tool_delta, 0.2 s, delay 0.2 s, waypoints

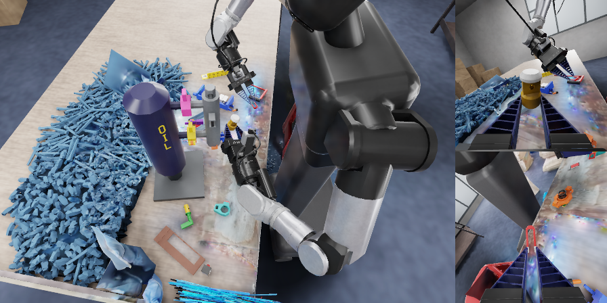R 105 791 746, 50 55 -67, -86 42 -29, 17. L 16 738 575, -24 -8 97, 92 29 26, 34. Camera 887, 0 85 53, 100 0 0

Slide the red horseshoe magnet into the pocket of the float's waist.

R541500510501522529483 L503503509510503495466
